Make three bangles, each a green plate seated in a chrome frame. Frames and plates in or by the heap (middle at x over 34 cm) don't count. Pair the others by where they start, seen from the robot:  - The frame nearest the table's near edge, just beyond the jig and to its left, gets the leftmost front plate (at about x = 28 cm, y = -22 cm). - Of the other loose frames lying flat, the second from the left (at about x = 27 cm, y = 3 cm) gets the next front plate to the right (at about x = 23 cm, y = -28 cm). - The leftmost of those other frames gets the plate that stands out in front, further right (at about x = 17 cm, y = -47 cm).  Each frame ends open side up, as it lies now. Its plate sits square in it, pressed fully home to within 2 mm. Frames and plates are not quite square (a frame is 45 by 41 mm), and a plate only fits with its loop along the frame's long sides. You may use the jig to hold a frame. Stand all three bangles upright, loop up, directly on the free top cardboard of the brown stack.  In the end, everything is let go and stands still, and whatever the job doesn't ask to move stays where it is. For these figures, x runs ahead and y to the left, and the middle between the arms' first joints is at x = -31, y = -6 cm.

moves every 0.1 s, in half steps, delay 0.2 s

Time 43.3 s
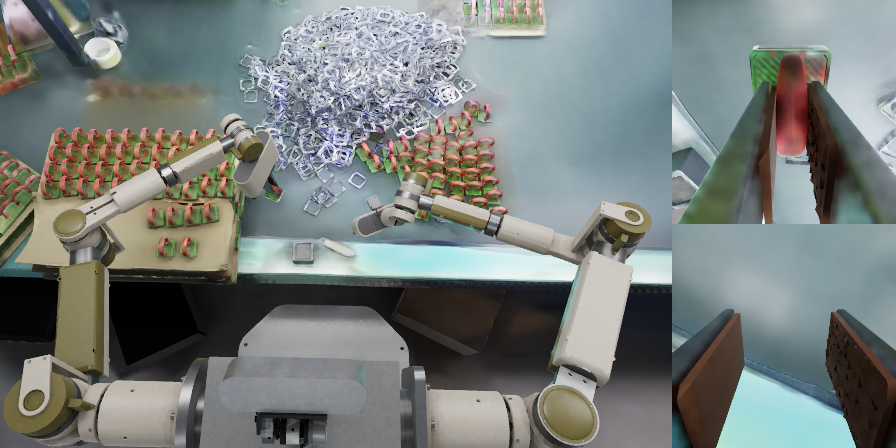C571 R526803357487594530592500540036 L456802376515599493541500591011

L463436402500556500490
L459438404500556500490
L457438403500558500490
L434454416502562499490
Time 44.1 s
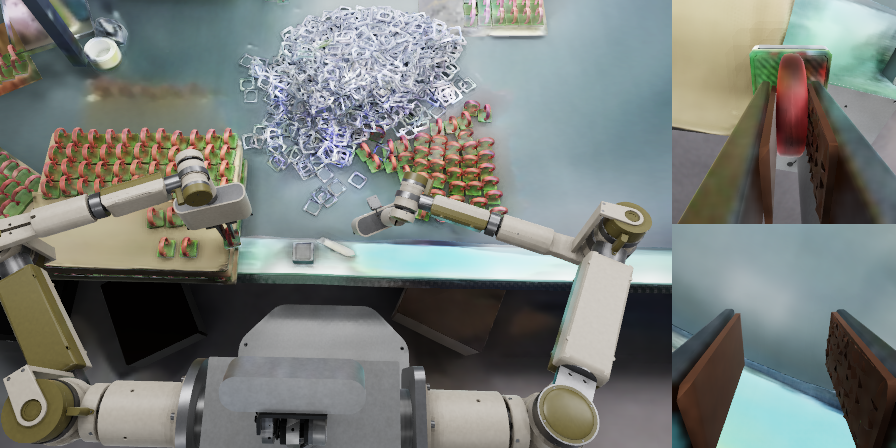C571 R526803357487594530592500540036 L433780337504599484598499520011

L470540493500512500490
L488530495500506500490
L496518497
L500508500
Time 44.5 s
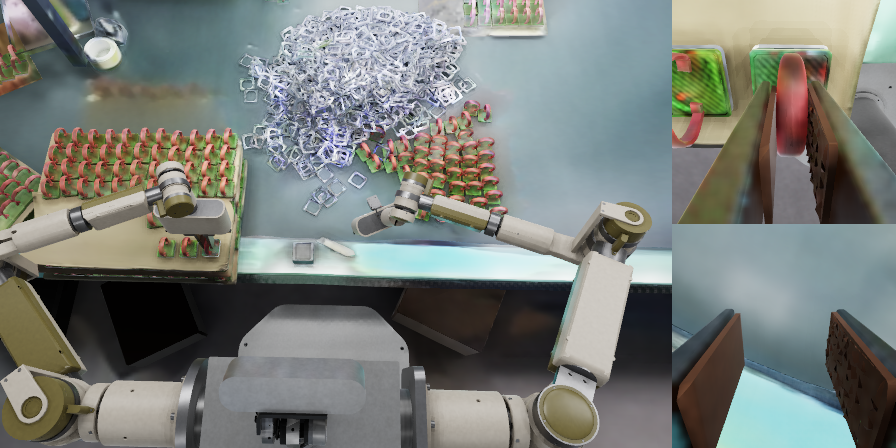C571 R526803357487594530592500540036 L422785334501599484600499499011

hold
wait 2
L500500500500500500514
L500500500500500500509
hold
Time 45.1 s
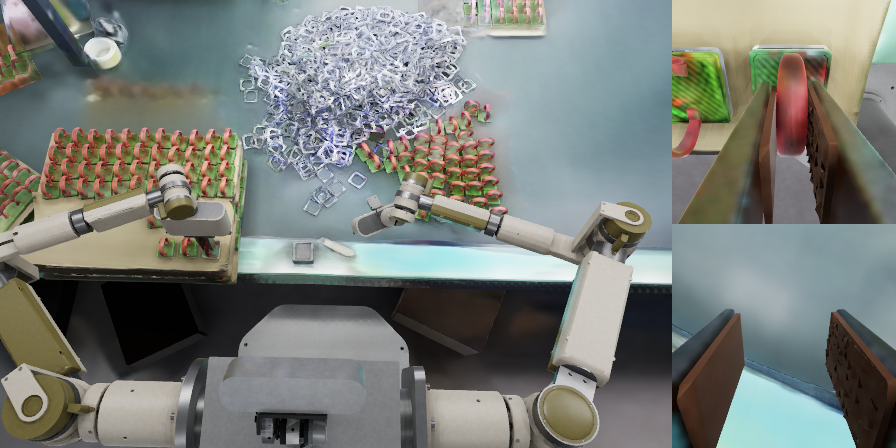C571 R526803357487594530592500540036 L422786333501599484600499499015

hold
hold
hold
hold
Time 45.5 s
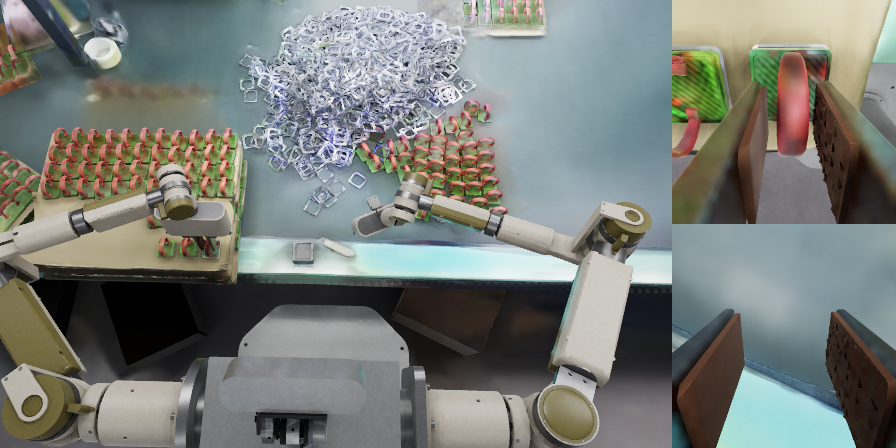C571 R526803357487594530592500540036 L422786333501599484600499499020

L500486500500500500516
L500474500500500500516
L500450500
L500428500
L500442504
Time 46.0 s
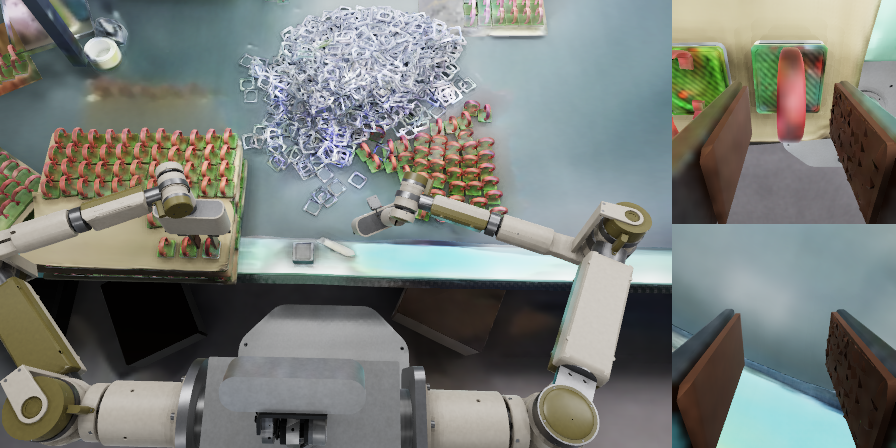C571 R526803357487594530592500540036 L422782333501599484600499499036

L500462504
L501482502
L500496500
hold
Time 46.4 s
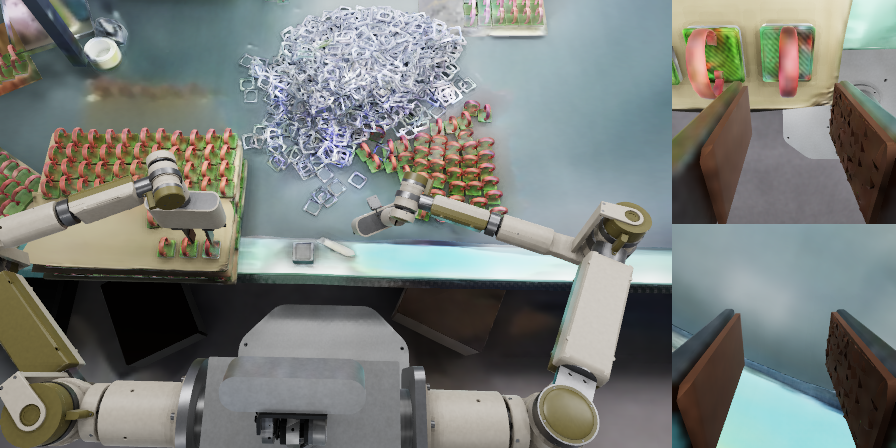C571 R526803357487594530592500540036 L422772333501599484600499499036

hold
hold
hold
hold
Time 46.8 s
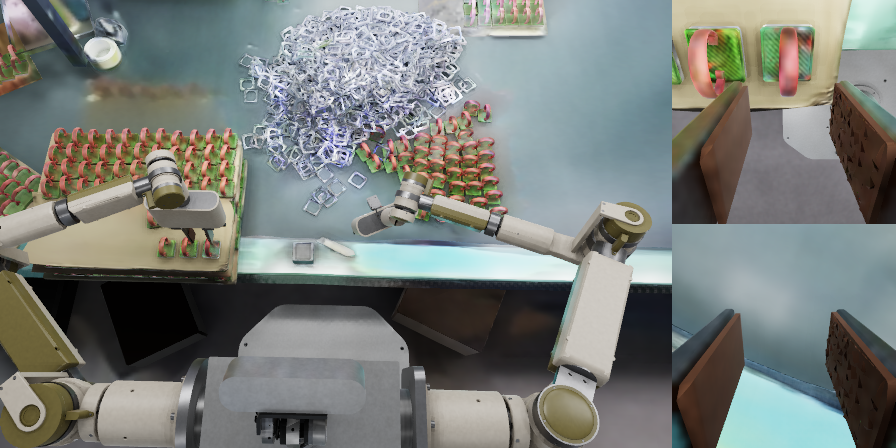C571 R526803357487594530592500540036 L422772333501599484600499499036

hold
hold
hold
hold
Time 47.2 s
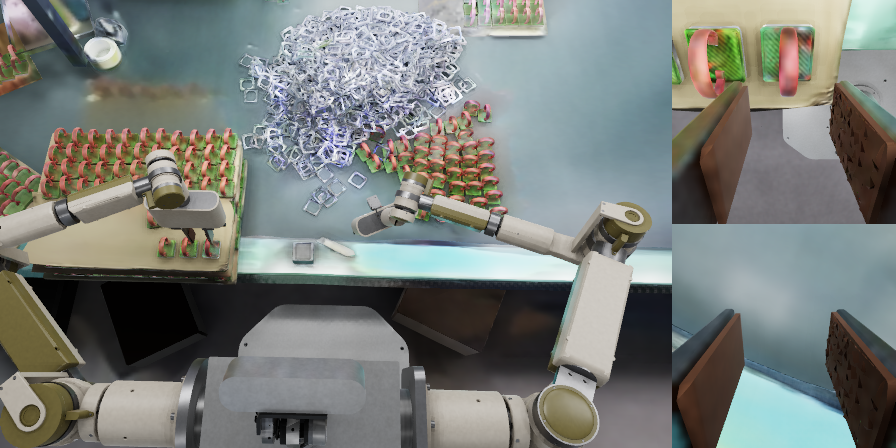C571 R526803357487594530592500540036 L422772333501599484600499499036

hold
hold
hold
hold
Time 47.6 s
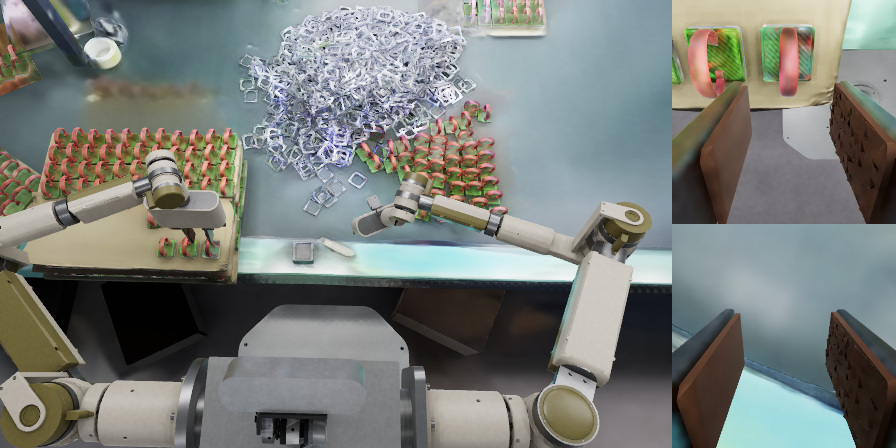C571 R526803357487594530592500540036 L422772333501599484600499499036

done
